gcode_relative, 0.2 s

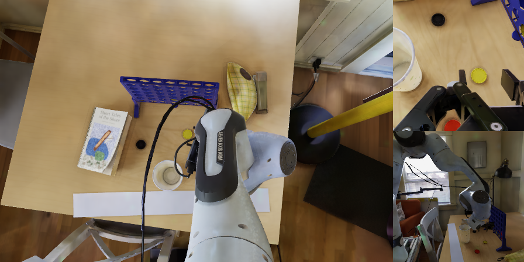R 542 43 119, 26 54 -80, 91 -40 3, 49. Camera 420 41 968, 16 -1 -99, -6 -100 0

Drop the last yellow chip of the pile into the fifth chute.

G91 G1 X-1.0 Y-1.3 Z-17.1 A3.8 B-1.1 C-1.8 S48.5
